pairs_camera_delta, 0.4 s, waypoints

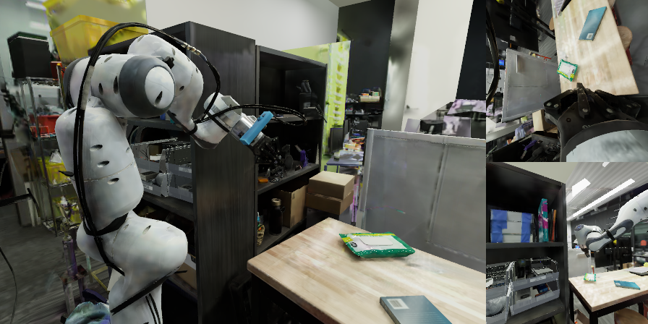R 139 6 954, 75 65 12, -63 75 -20, 0. Camera 580, 0 -97 -23

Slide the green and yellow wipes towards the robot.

position x=+158 y=+101 z=+75 rotation rx=+18.3 ry=+24.2 rz=+15.5
